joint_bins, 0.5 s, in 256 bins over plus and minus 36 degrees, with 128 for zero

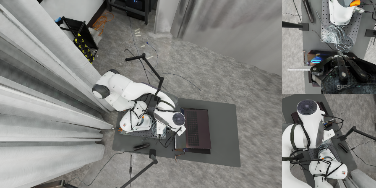R joints 147 -59 21 -160 18 102 -30, -35 -265 1130, 0 0 -100, 100 8 0, 0. Camera -161 -72 2228, 30 4 -95, 12 -99 0

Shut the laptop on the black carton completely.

113 163 151 147 139 147 130 0
